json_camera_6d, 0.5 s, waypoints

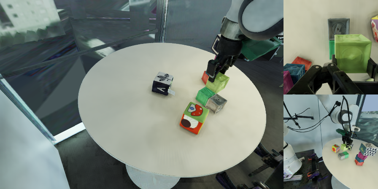R 291 -69 580, 2 69 72, -84 40 -36, 50. Camera 523, 0 -70 -71
{"arm": {"position": [0.291, -0.069, 0.580], "rotation": [0.542, 0.599, -0.590, -0.840, 0.402, -0.363], "gripper": 0.050}}

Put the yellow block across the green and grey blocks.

{"arm": {"position": [0.304, -0.040, 0.619], "rotation": [0.564, 0.591, -0.577, -0.826, 0.402, -0.396], "gripper": 0.010}}
